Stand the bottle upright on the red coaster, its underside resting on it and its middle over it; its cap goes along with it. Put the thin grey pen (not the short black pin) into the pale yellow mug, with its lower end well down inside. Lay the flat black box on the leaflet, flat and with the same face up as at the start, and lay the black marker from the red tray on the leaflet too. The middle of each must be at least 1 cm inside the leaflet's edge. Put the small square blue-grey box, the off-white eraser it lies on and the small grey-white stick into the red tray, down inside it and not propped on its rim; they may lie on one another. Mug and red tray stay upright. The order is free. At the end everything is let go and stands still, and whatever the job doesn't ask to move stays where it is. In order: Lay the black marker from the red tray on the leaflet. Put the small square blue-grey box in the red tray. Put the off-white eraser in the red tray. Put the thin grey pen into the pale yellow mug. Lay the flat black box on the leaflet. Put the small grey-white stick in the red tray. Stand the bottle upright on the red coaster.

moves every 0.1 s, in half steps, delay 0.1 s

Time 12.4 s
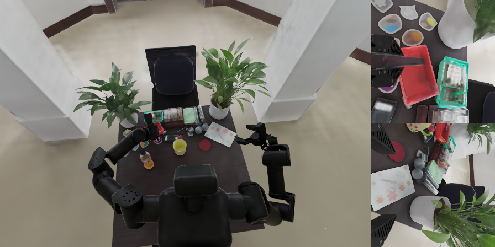C560 R584779399445558561575500567108e613765279 L440807411476589539595514526022e399736320

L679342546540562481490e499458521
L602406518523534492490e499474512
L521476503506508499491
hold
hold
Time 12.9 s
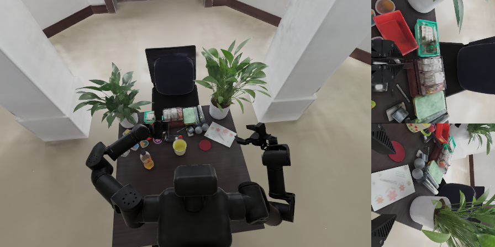C560 R584779399445558561575500567108e613765279 L463787417497582558600503501008e399731323

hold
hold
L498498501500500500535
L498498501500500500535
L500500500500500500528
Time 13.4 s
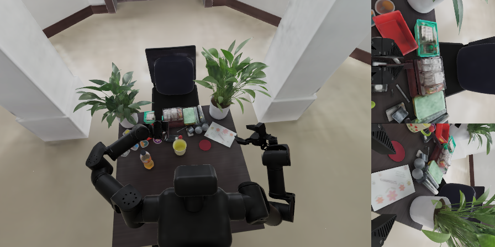C560 R584779399445558561575500567108e613765279 L463787417497581558600503501022e399731323

L500500500500500500511
hold
hold
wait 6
L502514499504498503500e504512498
L505546497508492507500e514538496
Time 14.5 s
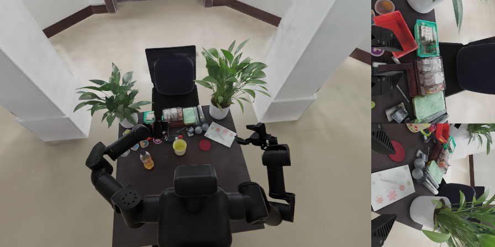C560 R584779399445558561575500567108e613765279 L463787418496581559600504502041e399732323

L518578487514488511500e525568488
L530590470518486509500e533584480
L536580459515486504500e529580473
L529554464509492500500e523556478
L515526480e510524489
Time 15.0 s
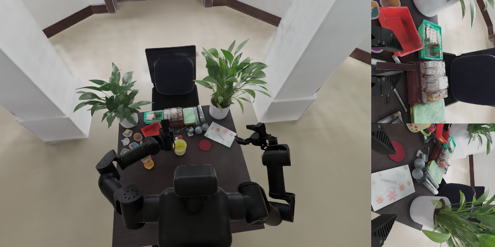C560 R584779399445558561575500567108e613765279 L468804413483571569598510514041e405747319

L502506495
hold
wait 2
L501518515e513514500
L497564541502498499500e539546493
L488614545500496500500e559568483
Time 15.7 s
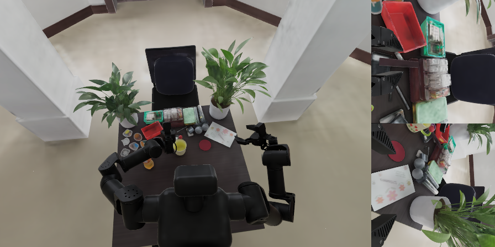C560 R584779399445558561575500567108e613765279 L469808417484569571599509514041e408752317

L479618521494494501500e550560479
L483568501494494501500e525530488
L494518501
hold
hold
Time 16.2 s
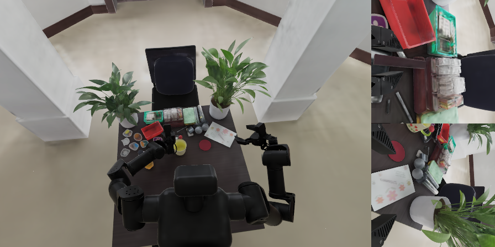C560 R584779399445558561575500567108e613765279 L467823420482570569598510516041e415760315

hold
hold
L497508504
L496514506
L497512504498500501467
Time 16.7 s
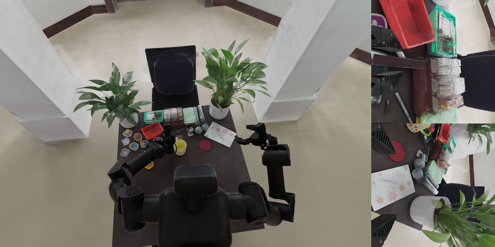C560 R584779399445558561575500567108e613765279 L466824421481570569598510517041e416760315

L500506500498500501467
L502502499500502500474
L502502499500502500489
L500500500500500500489
L502500499500500500489
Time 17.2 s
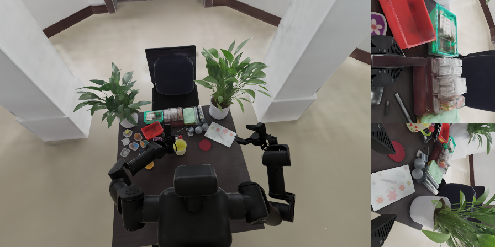C560 R584779399445558561575500567108e613765279 L466824421481570569598510517020e416760315

L502478499
L502452499
L502458504
L503480505
hold
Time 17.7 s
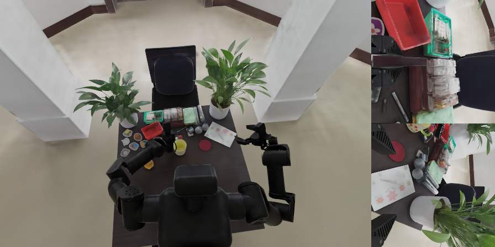C560 R584779399445558561575500567108e613765279 L466819421481570569598510517020e413758316

hold
L529470506503512492490e491490504
L590402508509536476490e473470508
L635338500515554466490e459454513
L613348491514546473490e465460510
L551422491507522488490e485480505
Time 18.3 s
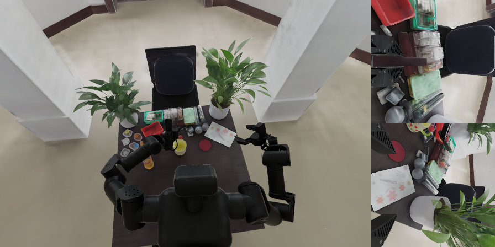C560 R584779399445558561575500567108e613765279 L487796420515566574599492487020e409753317

L508482498
L497500499
hold
hold
hold
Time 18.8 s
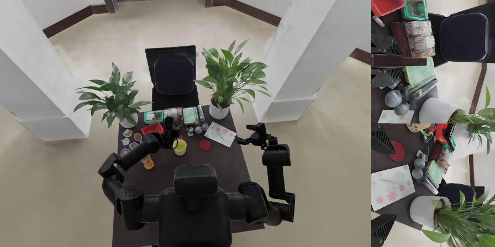C560 R584779399445558561575500567108e613765279 L488793419518565574598491484020e407751318

hold
hold
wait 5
L514504502500502500490e507502506
L550516507502510495490e523506516
L600532510503520492490e545510530
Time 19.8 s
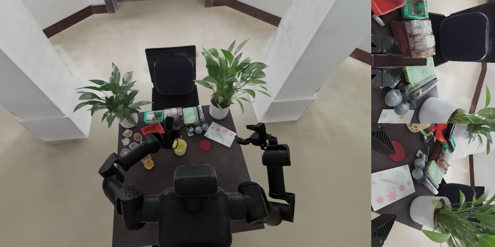C560 R584779399445558561575500567108e613765279 L491794420520565574598489483020e409752319

L639546508506530493490e566510542
L672550498508540494490e582506547
L685552483511548495490e594500549
L689550468513554500490e599494546
L674548456516554506490e599488542
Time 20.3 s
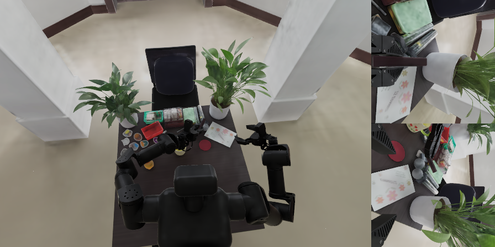C560 R584779399445558561575500567108e613765279 L537805417553556564582485445020e429753329

L652540448518554509490e593484533
L619534448517548512490e580482524
L583526461514536511490e561484517
L547518478510522506490e538488511
L513510494504510505490e515494504
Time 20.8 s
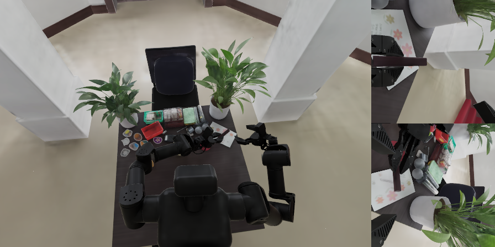C560 R584779399445558561575500567108e613765279 L566812404571552547556498418020e447750335

L497504504
L498500505
L497500504
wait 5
L504514503e510512493
L508546507502498499490e532532478
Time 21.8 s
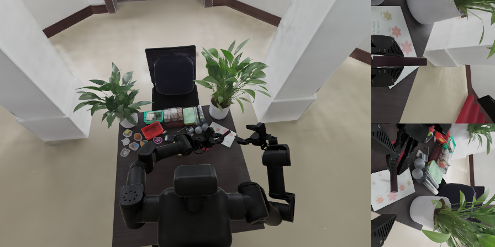C560 R584779399445558561575500567108e613765279 L566812406571553547555500417020e449751334

L508580498e547548464
L502580490e539540466
L498546492e520520482
L499512498
hold
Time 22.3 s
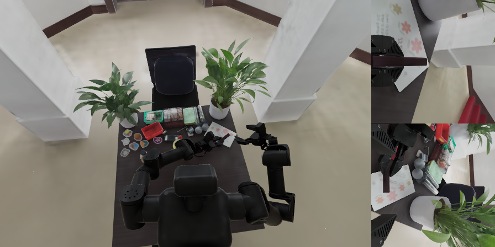C560 R584779399445558561575500567108e613765279 L566825405570553548556500417020e455757330

hold
hold
L502500499497500499522
L502500499498500501522
L500500500500500500518
L500500500500500500508
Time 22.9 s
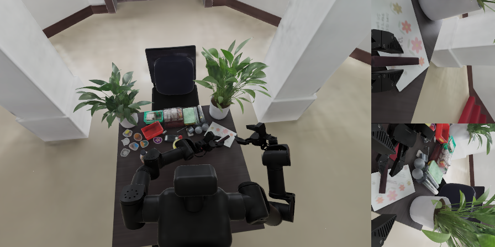C560 R584779399445558561575500567108e613765279 L567825405570553547556499417036e455757330

hold
hold
hold
hold
L500486500
L500470500
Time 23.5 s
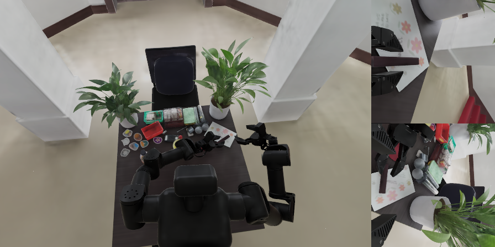C560 R584779399445558561575500567108e613765279 L567825404570553547556499417040e455757330

L502464504502500499524
L504466503501502497524
L501482502499500498519
L499492503500500500507
hold
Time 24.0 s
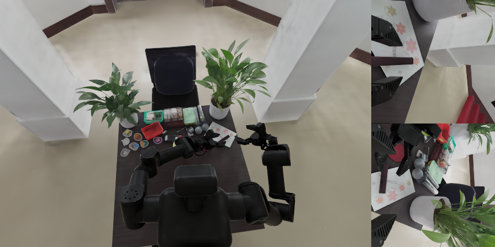C560 R584779399445558561575500567108e613765279 L567819405571553547556499417064e452754332

hold
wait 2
L482494513499502503500e491490509
L436484543497508508500e466462527
L381462581495510513500e439430544
L345436602494508516500e426408548
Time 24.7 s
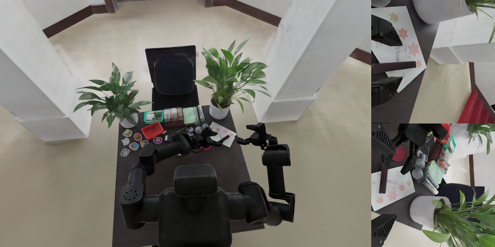C560 R584779399445558561575500567108e613765279 L555816411571558540551498414064e447749335

L351422592493506512500e431408537
L400434560494504507500e455434521
L458470529e482470509
L492494506
hold
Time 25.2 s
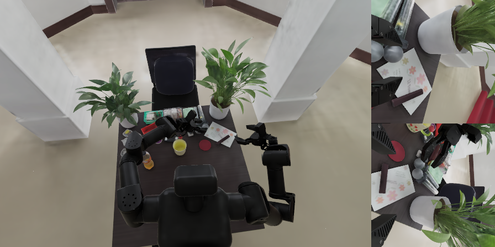C560 R584779399445558561575500567108e613765279 L534805423568564536548497412064e436735341

hold
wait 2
L472516507495498504500e499494503
L410542520483496515500e501484506
L356554533474492524500e500474509
L367536536478488519500e502476508
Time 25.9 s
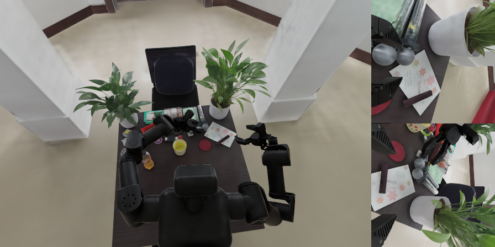C560 R584779399445558561575500567108e613765279 L524810424564571530549492413064e436733342

L435512522491494509500e502488504
L486502507
L502500499
hold
hold
